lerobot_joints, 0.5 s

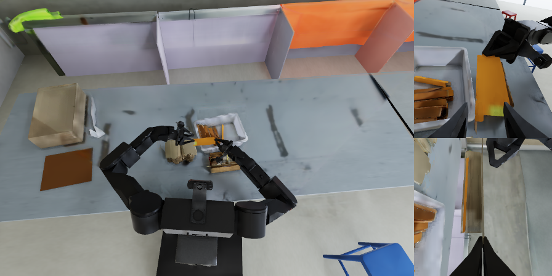R joints -29 37 44 -105 45 10 -8, 469 -61 227, 61 79 -1, -1 2 100, 1. L joints 58 -42 -65 82 81 -47 -29, 461 78 251, 7 -94 -32, -98 -13 17, 38. Camera -170 -38 1333, 51 3 -86, 6 -100 1
{"right_j1.pos": -29.0, "right_j2.pos": 36.5, "right_j3.pos": 43.6, "right_j4.pos": -104.8, "right_j5.pos": 45.1, "right_j6.pos": 10.1, "right_j7.pos": -8.5, "right_grip.pos": 1, "left_j1.pos": 58.3, "left_j2.pos": -42.4, "left_j3.pos": -64.7, "left_j4.pos": 82.4, "left_j5.pos": 81.0, "left_j6.pos": -46.7, "left_j7.pos": -29.0, "left_grip.pos": 38}

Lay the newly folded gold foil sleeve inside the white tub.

{"right_j1.pos": -29.0, "right_j2.pos": 36.5, "right_j3.pos": 43.6, "right_j4.pos": -104.8, "right_j5.pos": 45.1, "right_j6.pos": 10.1, "right_j7.pos": -8.5, "right_grip.pos": 0, "left_j1.pos": 57.4, "left_j2.pos": -42.2, "left_j3.pos": -64.7, "left_j4.pos": 85.2, "left_j5.pos": 79.8, "left_j6.pos": -43.7, "left_j7.pos": -27.7, "left_grip.pos": 38}
